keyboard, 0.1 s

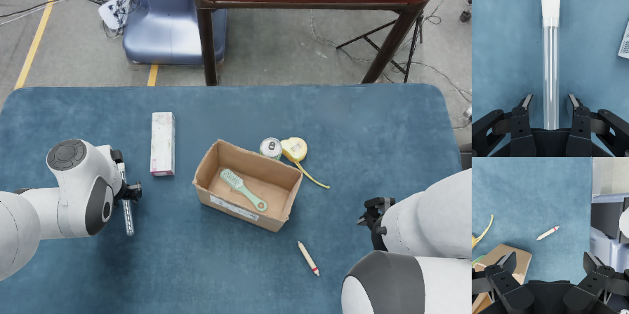R 235 571 64, -1 100 -1, -6 -1 -100, 85. L -299 850 223, 0 100 0, 97 0 26, 43. Camera 873, 1 92 39, 100 -1 0

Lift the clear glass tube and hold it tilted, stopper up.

-
